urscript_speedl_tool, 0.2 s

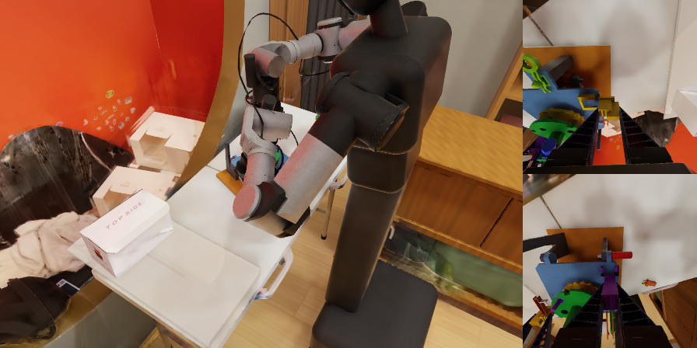R 31 791 1031, 2 100 -2, 79 -1 61, 22. L -40 805 837, -16 97 20, -79 0 -61, 36. Camera 942, 0 68 73, 100 0 0

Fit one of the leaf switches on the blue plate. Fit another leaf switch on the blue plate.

speedl(in_tool([0.000, 0.000, 0.000, 0.00, 0.00, 0.00]), a=5) # right
rq_move(255) # right
speedl(in_tool([-0.006, -0.010, 0.016, -0.01, -0.05, -0.01]), a=5) # left
rq_move(255) # left
